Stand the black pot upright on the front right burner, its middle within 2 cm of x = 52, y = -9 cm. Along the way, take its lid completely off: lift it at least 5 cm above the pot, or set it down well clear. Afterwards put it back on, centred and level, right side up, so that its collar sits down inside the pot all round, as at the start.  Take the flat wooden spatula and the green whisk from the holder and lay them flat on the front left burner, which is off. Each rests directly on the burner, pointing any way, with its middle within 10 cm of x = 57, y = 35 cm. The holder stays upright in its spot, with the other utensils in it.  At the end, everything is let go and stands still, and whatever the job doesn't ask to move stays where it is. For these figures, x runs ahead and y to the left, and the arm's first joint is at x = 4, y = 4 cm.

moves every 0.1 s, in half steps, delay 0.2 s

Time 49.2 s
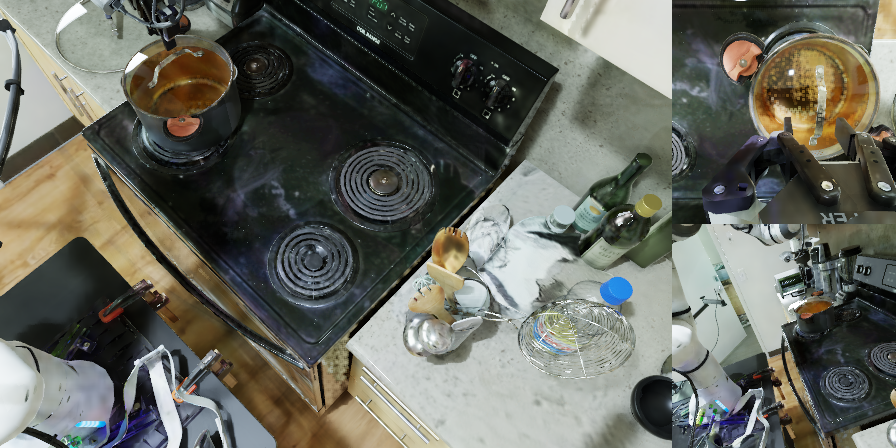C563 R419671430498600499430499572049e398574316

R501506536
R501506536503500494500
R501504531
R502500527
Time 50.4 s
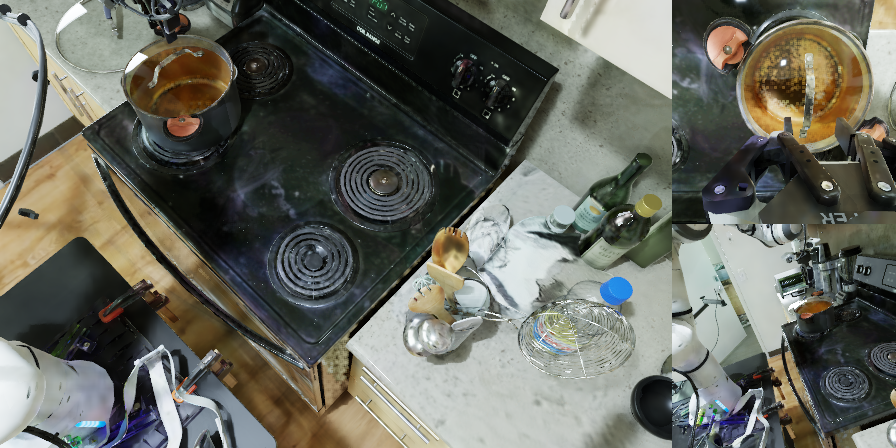C563 R418672435500600500430500571049e399577320

hold
hold
hold
hold
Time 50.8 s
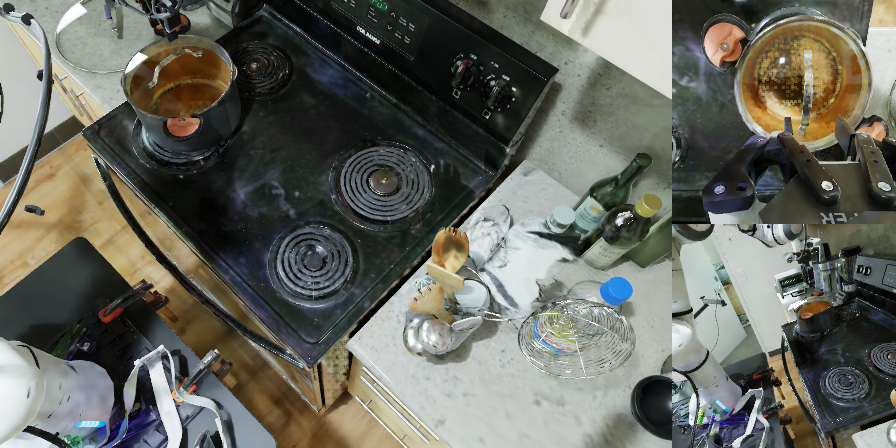C563 R418672436500600500430500572049e400578321

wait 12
R499510496
R497522495
R494550497500502500500
R494574499
R494588501
R496590501500504500500
R497582504
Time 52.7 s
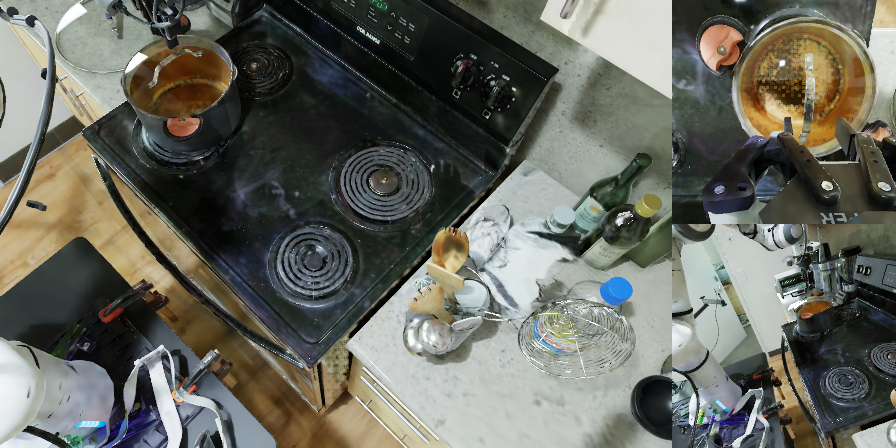C563 R417678436500600500430500572049e400578321

R501572504
R503554505
R506540503
R506524503
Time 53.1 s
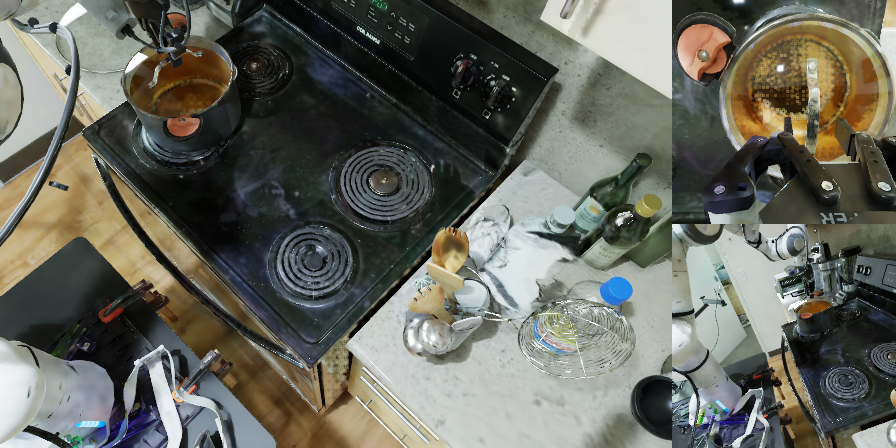C563 R416689436499600499431500572049e401581324

R506514503
R506508503502500498460
R504508501502500498460
R504508501500500498460
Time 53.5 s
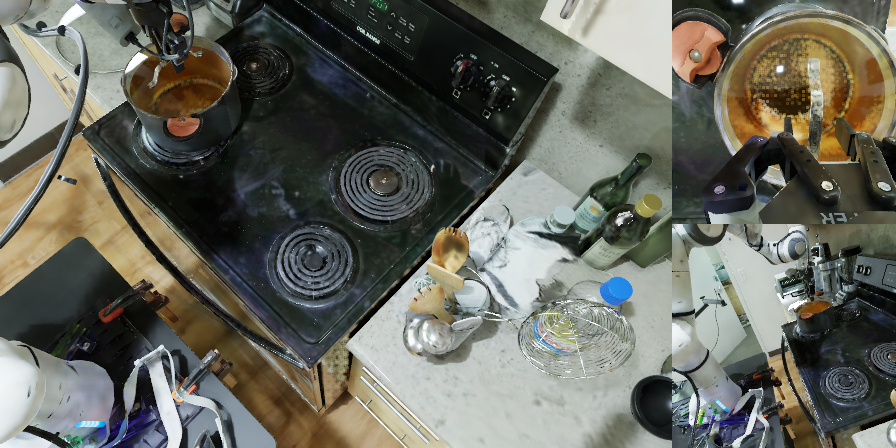C563 R416692436499600499431500573047e402582326

R502506498500500498464
R502502500500500500473
R500500500500500500483
R500500500500500500487
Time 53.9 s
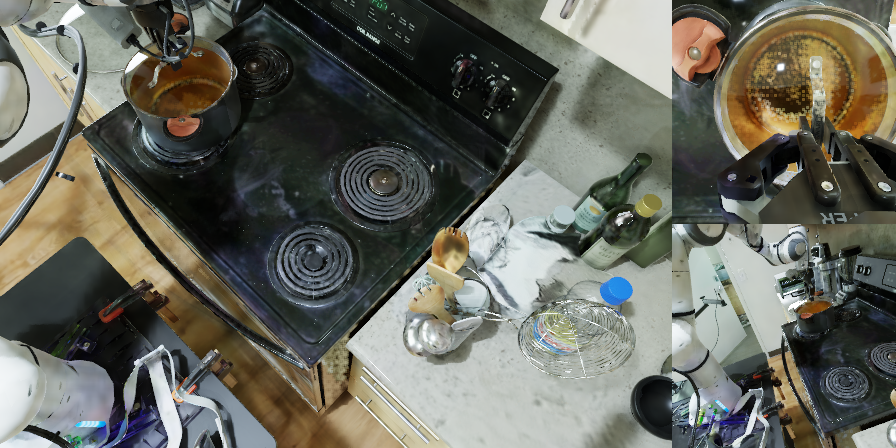C563 R417693436500600500431500573016e402582326

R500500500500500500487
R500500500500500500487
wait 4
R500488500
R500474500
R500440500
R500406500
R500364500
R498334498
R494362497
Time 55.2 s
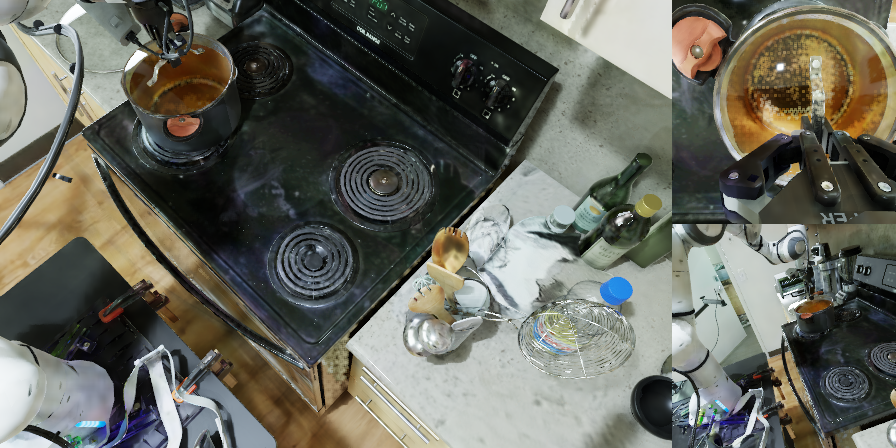C563 R417689436501600500431501573014e401581325

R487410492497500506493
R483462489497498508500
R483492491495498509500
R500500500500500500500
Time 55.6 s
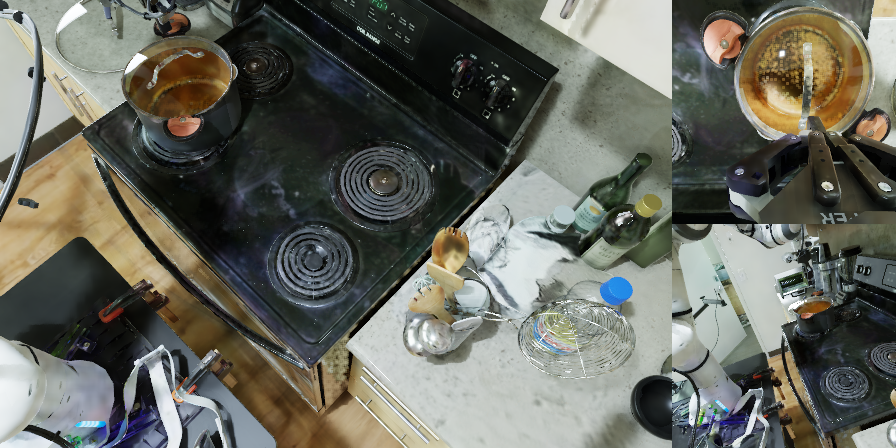C563 R419671437504600502432501573000e398577320

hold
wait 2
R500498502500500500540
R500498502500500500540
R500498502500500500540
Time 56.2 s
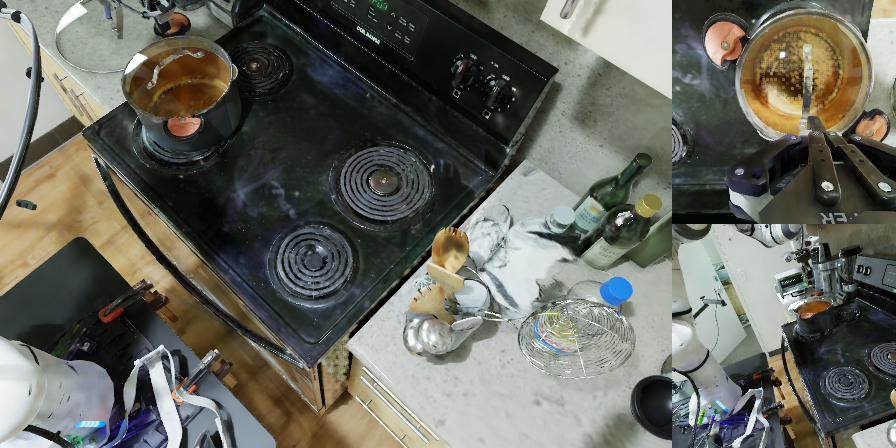C563 R419671437504600502432501574002e398577320

R500498502500500500536
R500498502500500500528
R500498502500500500519
R500498502500500500510
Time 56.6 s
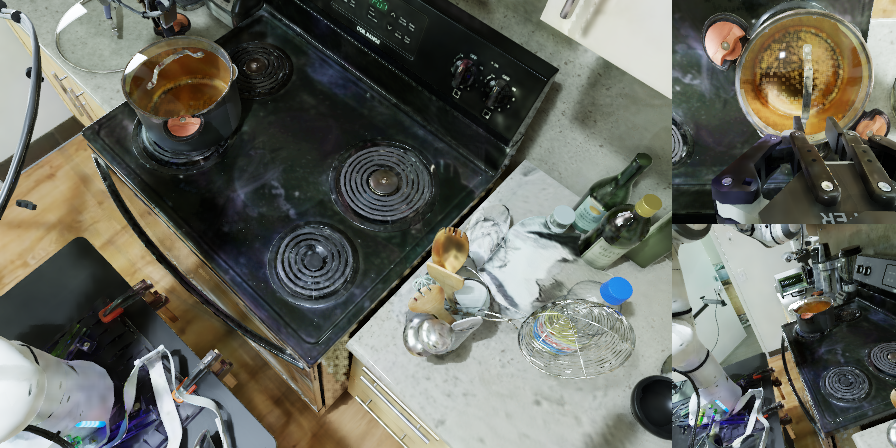C563 R419671437504600502432501574034e398577320

R500498502
R500498502
R500498500
R500500500
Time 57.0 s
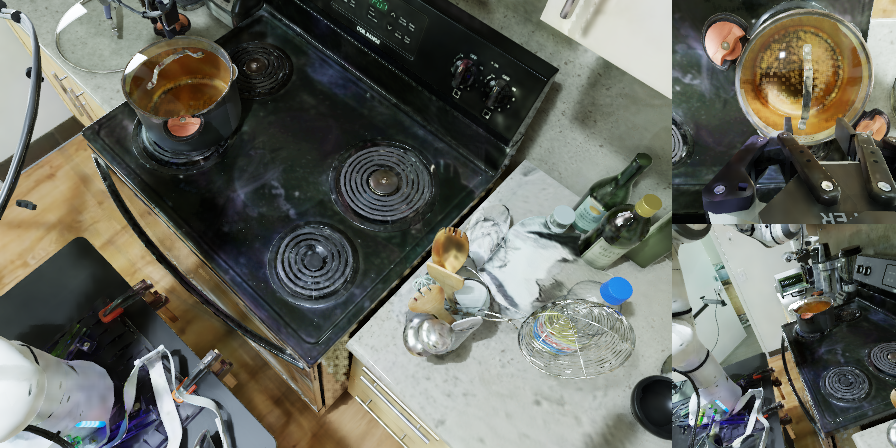C563 R419671437504600502432501573048e398577320

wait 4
R498512498
R498524498
R493554495497502504500
R489580492497504506500
R491570495499504504500
R491572495
R493568493501504504500
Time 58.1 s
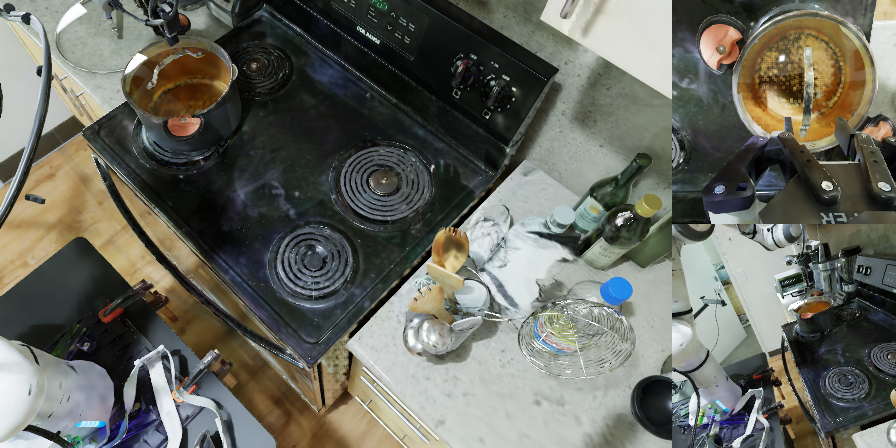C563 R418675436503600500432502574048e399578321

R495566493
R497566493
R501554494
R503542494
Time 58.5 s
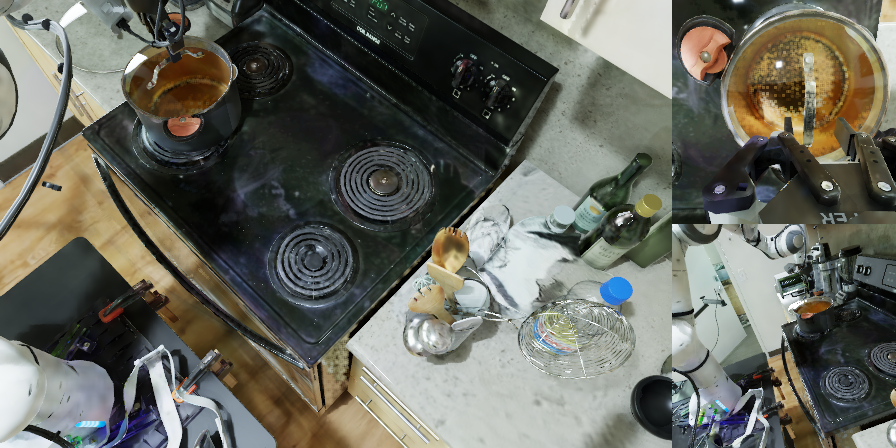C563 R416686436500600499433501575048e400580324

R505524495
R507512495
R507506493502502498460
R507504493502502498460
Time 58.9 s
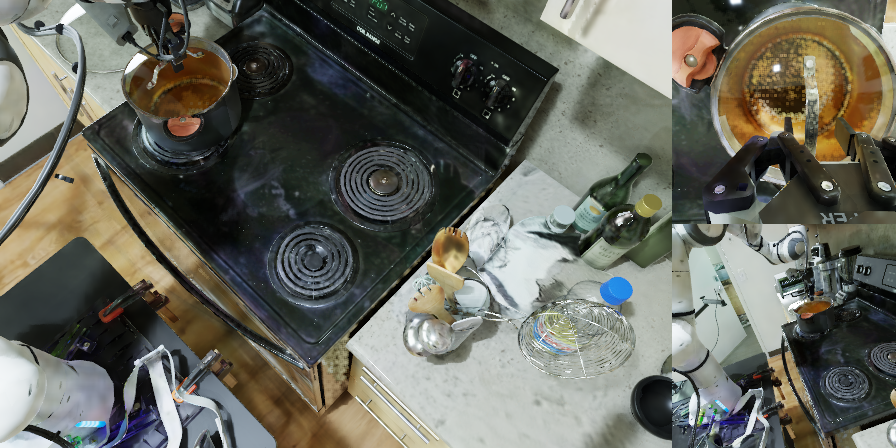C563 R416692436499600499434500575048e401582326

R507504493502502498460
R507504493500502498465
R505504493500500498474
R501502494500500498483
